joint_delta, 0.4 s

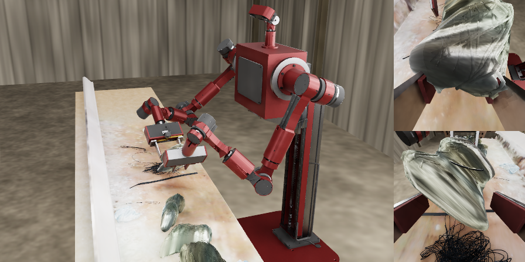R joints 138 -84 -114 -73 75 88 -58, 452 -12 114, -4 83 -56, 100 4 0, 92. L joints -111 -94 114 -110 -47 103 43, 456 124 106, -2 -70 -71, -100 3 -1, 46. Camera 942 1678 855, -32 -88 -34, -94 34 0

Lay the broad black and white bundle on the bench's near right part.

R499495496504496495498500 L500500500500500500500454
